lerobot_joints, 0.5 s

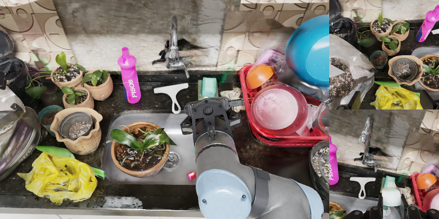R joints -10 -52 -144 -58 26 59, 412 -130 441, 91 -4 -42, 5 -98 21, 27. L joints -45 -54 -109 -85 70 43, 380 366 558, 49 0 -87, -3 -100 -2, 88. Camera -2 -45 948, 63 4 -78, 3 -100 -3
{"right_j1.pos": -10.3, "right_j2.pos": -52.2, "right_j3.pos": -143.6, "right_j4.pos": -58.4, "right_j5.pos": 26.1, "right_j6.pos": 59.0, "right_grip.pos": 31, "left_j1.pos": -45.4, "left_j2.pos": -53.9, "left_j3.pos": -109.2, "left_j4.pos": -85.0, "left_j5.pos": 70.0, "left_j6.pos": 42.8, "left_grip.pos": 100}

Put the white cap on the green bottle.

{"right_j1.pos": -10.5, "right_j2.pos": -52.2, "right_j3.pos": -143.6, "right_j4.pos": -58.3, "right_j5.pos": 26.3, "right_j6.pos": 58.9, "right_grip.pos": 0, "left_j1.pos": -65.1, "left_j2.pos": -75.8, "left_j3.pos": -87.7, "left_j4.pos": -101.5, "left_j5.pos": 69.1, "left_j6.pos": 53.4, "left_grip.pos": 100}
